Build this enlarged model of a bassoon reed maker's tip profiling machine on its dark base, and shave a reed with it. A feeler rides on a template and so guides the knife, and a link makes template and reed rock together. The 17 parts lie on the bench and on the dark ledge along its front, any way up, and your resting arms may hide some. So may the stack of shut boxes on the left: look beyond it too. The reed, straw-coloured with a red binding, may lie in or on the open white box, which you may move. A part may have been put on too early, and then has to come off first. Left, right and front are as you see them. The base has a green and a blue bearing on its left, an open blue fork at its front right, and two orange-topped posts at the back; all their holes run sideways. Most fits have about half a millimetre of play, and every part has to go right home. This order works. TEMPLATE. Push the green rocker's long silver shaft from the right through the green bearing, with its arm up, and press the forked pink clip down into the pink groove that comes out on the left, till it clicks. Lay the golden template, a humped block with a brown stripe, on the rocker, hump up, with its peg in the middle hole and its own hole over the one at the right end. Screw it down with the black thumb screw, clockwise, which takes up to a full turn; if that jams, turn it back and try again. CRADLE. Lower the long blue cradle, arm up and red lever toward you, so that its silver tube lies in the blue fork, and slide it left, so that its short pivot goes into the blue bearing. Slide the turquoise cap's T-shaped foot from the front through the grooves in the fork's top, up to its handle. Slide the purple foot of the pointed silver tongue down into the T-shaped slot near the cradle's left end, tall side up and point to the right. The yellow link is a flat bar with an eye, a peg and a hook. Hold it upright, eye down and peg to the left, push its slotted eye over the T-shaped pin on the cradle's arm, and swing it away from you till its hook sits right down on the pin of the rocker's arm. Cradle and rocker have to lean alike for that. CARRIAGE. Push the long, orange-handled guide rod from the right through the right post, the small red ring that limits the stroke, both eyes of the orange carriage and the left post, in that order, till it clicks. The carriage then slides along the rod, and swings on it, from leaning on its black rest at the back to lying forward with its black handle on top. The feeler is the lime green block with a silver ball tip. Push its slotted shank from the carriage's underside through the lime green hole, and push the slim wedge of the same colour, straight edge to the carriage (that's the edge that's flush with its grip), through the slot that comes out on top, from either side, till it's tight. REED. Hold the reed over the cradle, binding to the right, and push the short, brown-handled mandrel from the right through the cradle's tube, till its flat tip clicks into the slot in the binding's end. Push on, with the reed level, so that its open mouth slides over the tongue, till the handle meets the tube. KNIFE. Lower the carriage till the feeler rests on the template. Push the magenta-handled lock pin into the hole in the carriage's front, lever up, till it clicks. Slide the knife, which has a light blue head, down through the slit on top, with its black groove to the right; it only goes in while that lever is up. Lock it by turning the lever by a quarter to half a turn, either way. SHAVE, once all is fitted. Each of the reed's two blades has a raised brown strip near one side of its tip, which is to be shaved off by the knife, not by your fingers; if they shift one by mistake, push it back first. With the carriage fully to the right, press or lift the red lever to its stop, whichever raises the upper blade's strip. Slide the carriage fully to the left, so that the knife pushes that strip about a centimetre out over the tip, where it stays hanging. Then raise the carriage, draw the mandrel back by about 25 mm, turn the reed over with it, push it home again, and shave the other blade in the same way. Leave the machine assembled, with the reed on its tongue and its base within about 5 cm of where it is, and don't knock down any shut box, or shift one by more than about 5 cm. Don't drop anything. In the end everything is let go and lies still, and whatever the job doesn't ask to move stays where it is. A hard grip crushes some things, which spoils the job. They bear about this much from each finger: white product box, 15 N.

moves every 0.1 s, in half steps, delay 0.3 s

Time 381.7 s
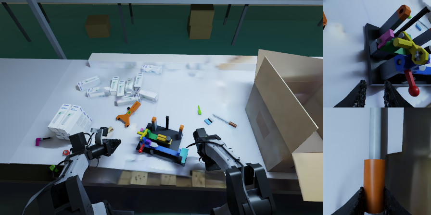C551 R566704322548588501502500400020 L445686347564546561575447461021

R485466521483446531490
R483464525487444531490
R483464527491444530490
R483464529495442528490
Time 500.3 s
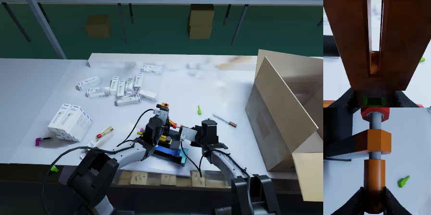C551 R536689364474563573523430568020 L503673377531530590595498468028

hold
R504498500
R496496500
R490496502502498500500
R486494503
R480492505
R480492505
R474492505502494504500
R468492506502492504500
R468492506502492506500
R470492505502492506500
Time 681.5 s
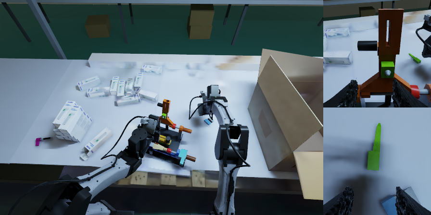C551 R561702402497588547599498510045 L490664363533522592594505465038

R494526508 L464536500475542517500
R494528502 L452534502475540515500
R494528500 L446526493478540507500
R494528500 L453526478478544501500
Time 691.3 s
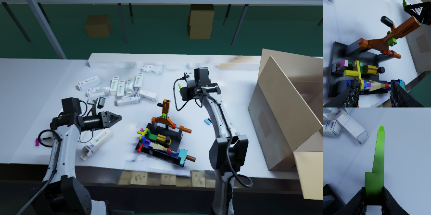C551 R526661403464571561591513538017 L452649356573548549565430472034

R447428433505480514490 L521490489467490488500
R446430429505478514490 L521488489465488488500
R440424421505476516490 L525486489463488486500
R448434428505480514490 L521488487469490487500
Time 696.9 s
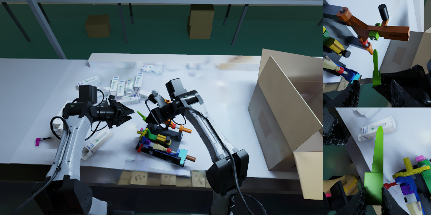C551 R482652352424565506551554567017 L467643357574556537546418533034

L515520527500492500500
L515522523500494500500
L515522521500494500500
L513522521
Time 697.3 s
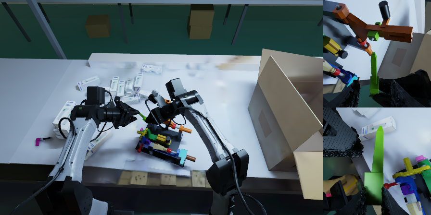C551 R482652352424565506551554567017 L472646358573557537545418535034

L513520521
L513520521
L509518520
L507518518
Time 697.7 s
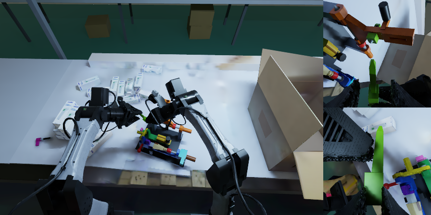C551 R482652352424565506551554567017 L475648359573557538545418535034

L503518516
L503520514
L503520512
L503520512
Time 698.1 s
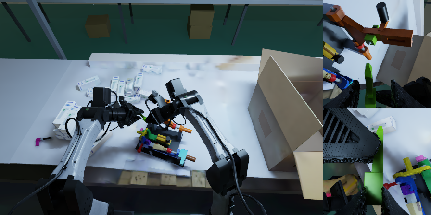C551 R482652352424565506551554567017 L476648360573556539545418535034

L501516512
L500512510
L500512508
L500512504
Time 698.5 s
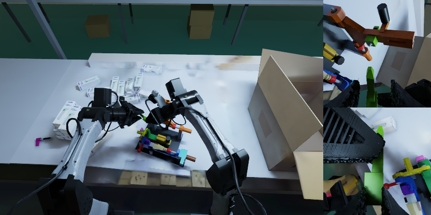C551 R482652352424565506551554567017 L476649361573556540544418535034

L500508502
hold
hold
L500500500498500500473
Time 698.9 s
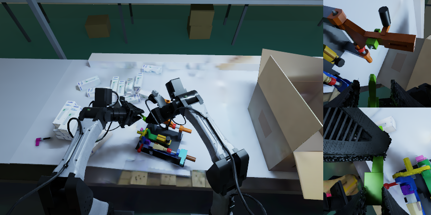C551 R482652352424565506551554567017 L476650362572556540544418536034

L500500500498500500473
L500500500500500500488
hold
hold
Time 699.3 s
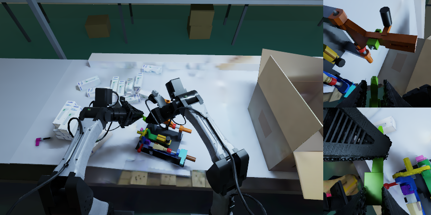C551 R482652352424565506551554567017 L476650362572557540544418537013

hold
L500498498500500500494
L500498498500500500494
hold
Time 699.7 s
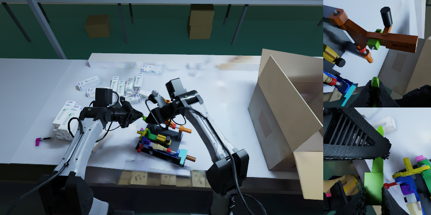C551 R482652353424565506551554567017 L476650362572557540544418537006

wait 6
R500500500502500500514
R500500500502500500511
R502500500502500500510
hold
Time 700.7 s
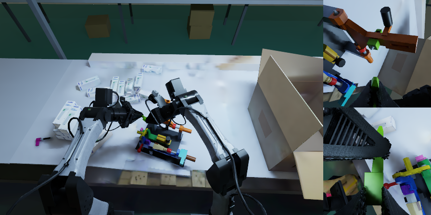C551 R482652352424565506551554567017 L476650362572557540544418537005

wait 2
R518486499
R536472496
R550458494
R560442491
R546448490
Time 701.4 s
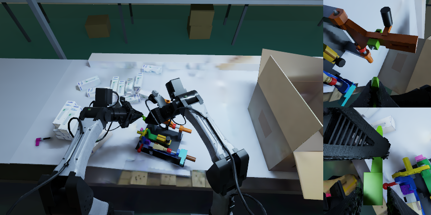C551 R483652352425566505551553567028 L476651362572557540544418537005

R525468485498496504500
R509486482494494504500
R503486484496494506500
R499484486496496506500
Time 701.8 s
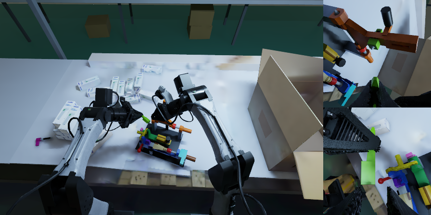C551 R490647354426566509554551567028 L476651362572557539544418537005

R499484488498496506500
R500484490498496506500
R500486494
R500488498
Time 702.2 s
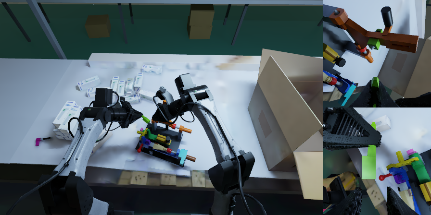C551 R491647352426567507553552567028 L476651362572557539544418537005

R502496500
hold
R502502502
hold
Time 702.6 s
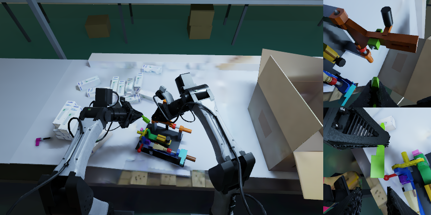C551 R490645351424565505550554568028 L476651362572557539544418537005

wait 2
R510480504504500500500 L500500500494494502496
R520460507510500502500 L500502500488488503496
R515446515524496505500 L502502500478476505496
R505456520532492506500 L500502502470468505496
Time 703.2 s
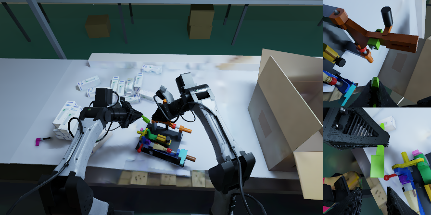C551 R490644351424564505550554568028 L476651362572557539544418537005

R493466520538490508500 L498500502468460506496
R487458527549488510500 L492504502464454506496
R485448527557488511500 L488510501464450506496
R485438525561490513500 L486508499464446508496
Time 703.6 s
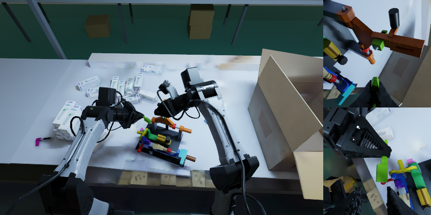C551 R493636353422562512548547574028 L477651361567563540543424548005

R485438525563488513500 L484508499466444508496
R485440527565488513500 L482504497470442507496
R483446529567486511500 L478504497472440507496
R483452529565486509500 L474504495474440507496
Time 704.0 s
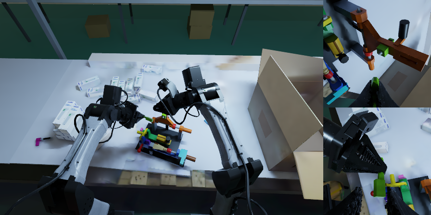C551 R492632357419555520543532585028 L477651360556571542534434567005

R485454529566488507500 L474498497480446507496
R487456529568488507500 L476498497484452507496
R489458525568488505500 L478500499490464504496
R491456524570488505500 L482504501492476502496
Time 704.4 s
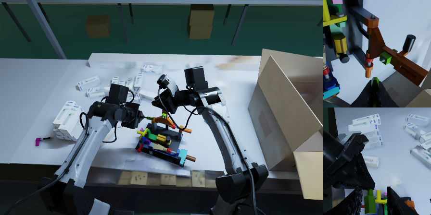C551 R490626360415545528536510593028 L477651359543579544519444581005

R493458524570488503500 L484502503496484502496
R493460522570488503500 L488500505498488502496
R497462520570490501505 L490500504498490502496
R499466518570490501505 L492498504500492502496
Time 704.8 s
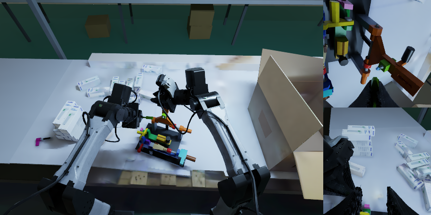C551 R488624364413536533530486594028 L475651358535582546508448585005

R501468516570492501500 L494498504
R501468516570492499500 L498500502
R501470514570492499500
R503470512572494498500
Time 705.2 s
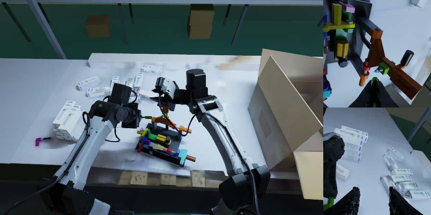C551 R488623367411527536523460589032 L474651358533582547506449586005

R504476508572494496500
R504476506572496496500
R506474504572496496500
R506476502572498496500
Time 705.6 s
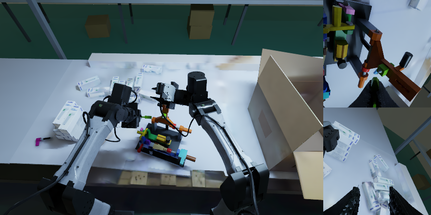C551 R488623369409519537518437576032 L473651359532582547505449586005

R508478500570498497505
R508482498570500497505
R510484496570500497500
R512488493572502496500
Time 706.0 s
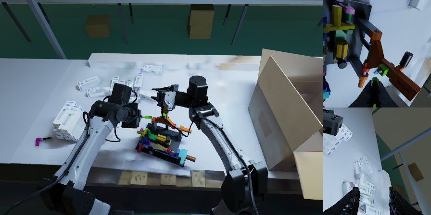C551 R488624370408511538513418556033 L474651359532582547505449586005

R512490491572502496500
R513492489572502496500
R513496485572504498500
R515504483572504498500
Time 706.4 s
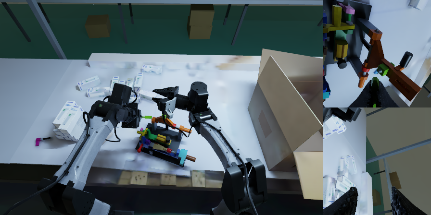C551 R489626370407504538509406532037 L474651359532582547505449586005

R517518479570506499500
R519524477570506499500
R521540471566506499505
R520552467562506499505
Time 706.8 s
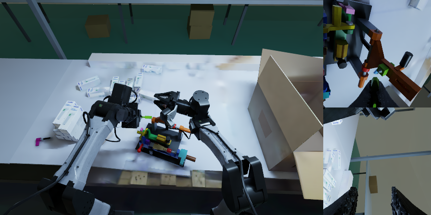C551 R490630368407496536506400503037 L474651359532582547505449586005

R519552473552508501500
R517552473544508502500
R517542471540508502500
R517536469534508502500
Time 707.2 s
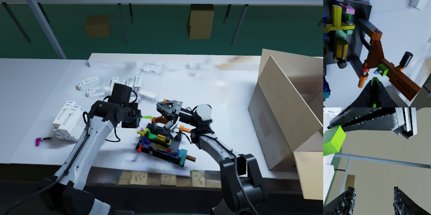C551 R493638362407488534503403476041 L474651359532582547505449586005

R515532475528508503500
R513528481522508503500
R511526485518508503500
R510520492512506503500
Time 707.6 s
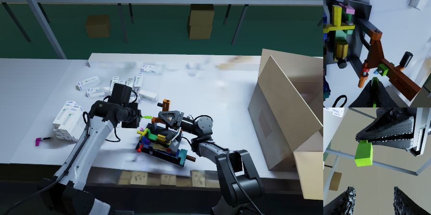C551 R495645357407484532502408460041 L474651359532582547505449586005

R504518494508506504500
R500520496508508504500
R498524494506508504500
R496528494504508504500
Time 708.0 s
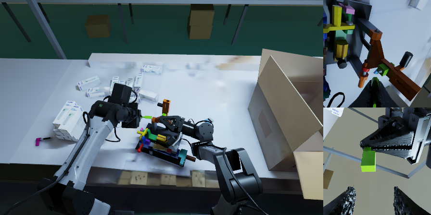C551 R495647354406481530502413451041 L474651359532582547505449586005

R496526494504508504500
R496520498502508506500
R496516500500508506500
R496514504498508506500
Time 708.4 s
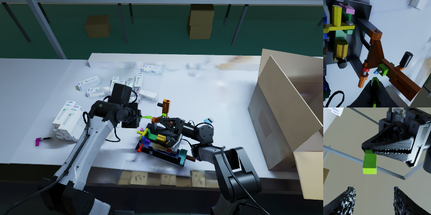C551 R496648353407480529501415447041 L474651359532582547505449586005

R498512504496510506500
R498514504496510506500
R498514506494508506500
R500510508496508506500
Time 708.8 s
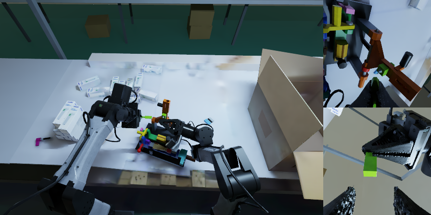C551 R495649352406479529502417445041 L474651359532582547505449586005

R502502510496508504500
R502498506498506504500
R502496504
R502496502
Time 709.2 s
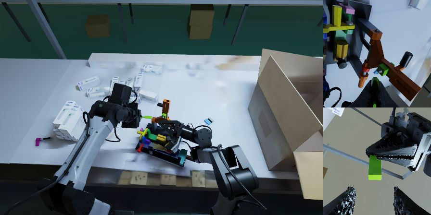C551 R495651352407479530501416446041 L474651359532582547505449586005

hold
hold
hold
R484496505
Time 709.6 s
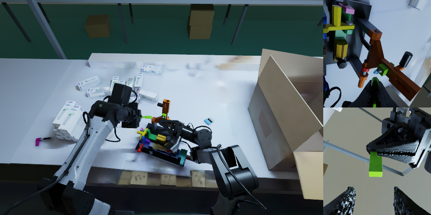C551 R495651353408477533501416446041 L474651359532582547505449586005

R468492510
R457490514
R457486522
R467488526
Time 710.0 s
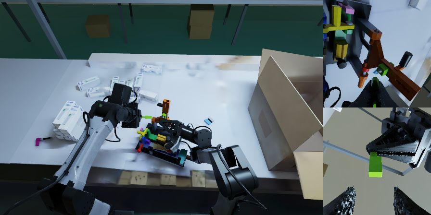C551 R494651352408477532502416446041 L474651359532582547505449586005

R473492527
R475496525
R477496523
R479494521
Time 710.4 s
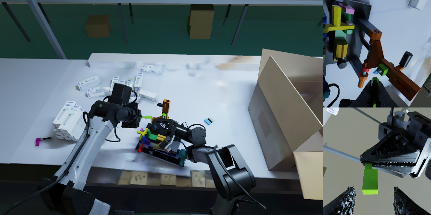C551 R488649353408477531503416446041 L474651359532582547505449586005

R483494519
R483492519
R481492517
R483492515
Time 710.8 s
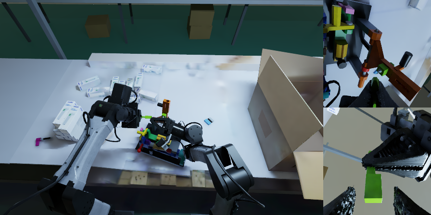C551 R485649354408477532503415447041 L474651359532582547505449586005

R487494513
R491494512
R493494512
R493494512
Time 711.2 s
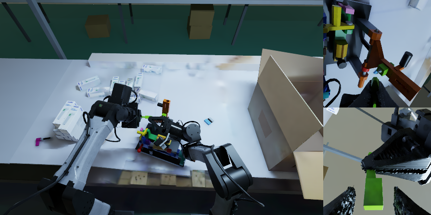C551 R483648355408477532503415447041 L474651359532582547505449586005

R492492510
R494494508
R496498504
hold
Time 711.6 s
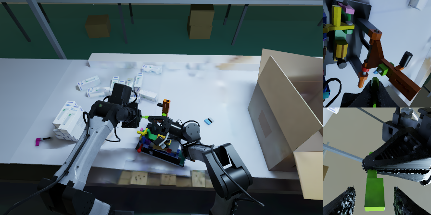C551 R483648356408477533502415447041 L474651359532582547505449586005

hold
R500500500500500500460
R500500500500500500460
R500498500500500500481
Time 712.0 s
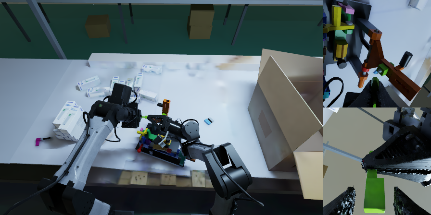C551 R482648357408478533501416446041 L474651359532582547505449586005

R500500500500500500484
R500500500500500500484
R500500500500500500484
hold
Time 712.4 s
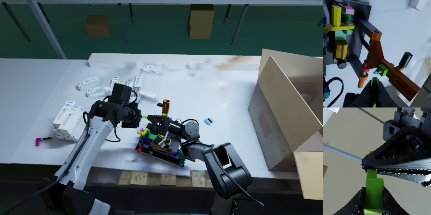C551 R482648357408478533501416446017 L474651359532582547505449586005

hold
hold
hold
L498500500500500500514
L498500500500500500512
L498500500500500500509
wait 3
L498494496
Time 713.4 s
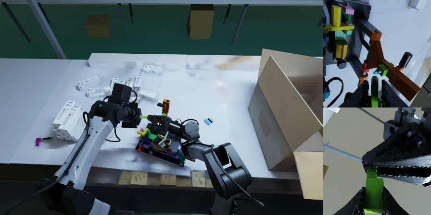C551 R482648357408478533501416447017 L473651359532582547505449586016

L496490494
L494484490
L493478486
L489468481
L487458475
L480444469
L476438463
L480452469
L487472475
L491488482
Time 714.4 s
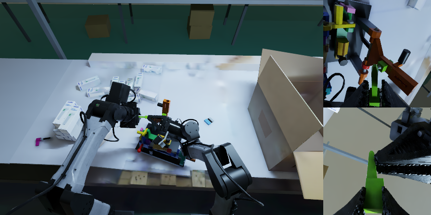C551 R482648357408478533501416447017 L472647357532582548504448586016

L493492488
L494490490
L494490492
L496490494
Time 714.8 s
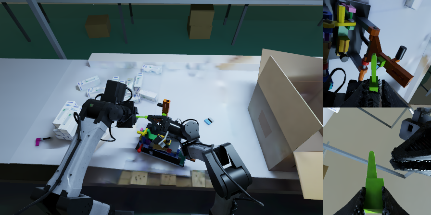C551 R482648357408478533501416447017 L471643354532582548504448585016

L498494496
L500496498
hold
hold
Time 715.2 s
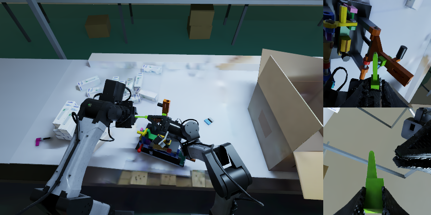C551 R482648357408478533501416447017 L470642353532582548505448586016

hold
hold
R506482502498500500490
R512464505494502498490
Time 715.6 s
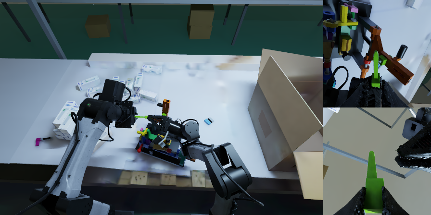C551 R482648357408478533501416446017 L470642353532582547505449586016

R529464511482502497490
R545464512474504495490
R563470509464504496490
R571484509454504496490
R572496500446502499490
R574506492440500499490
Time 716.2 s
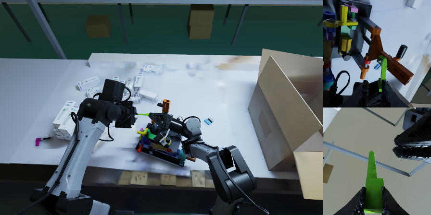C551 R485645359409481536499412452017 L470642353532582547505449586016

R573512482436500501490
R575518474432500503490
R570524465432500507490
R566532459430498509490
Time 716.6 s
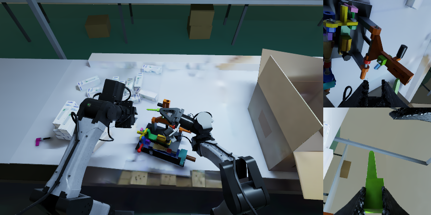C551 R497642363412490545496405470017 L470642353532582547505449586016

R558540457428498511490
R554542455427498514490
R546542456427498516490
R542540456427498518490
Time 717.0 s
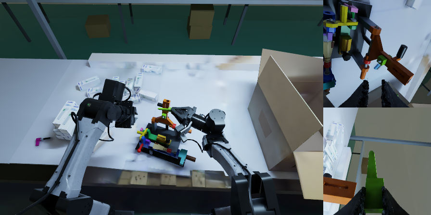C551 R510642362414499552498400494017 L470642353532582547505449586016

R536536458429498519490
R532530460431498521490
R526520465435498523490
R523508469439496525490
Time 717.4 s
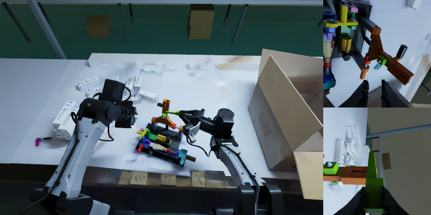C551 R518647360417510555504403523017 L470642353532582547505449586016

R519502473441496525490
R517504477439496527490
R511514483439496527490
R507524488439496527490
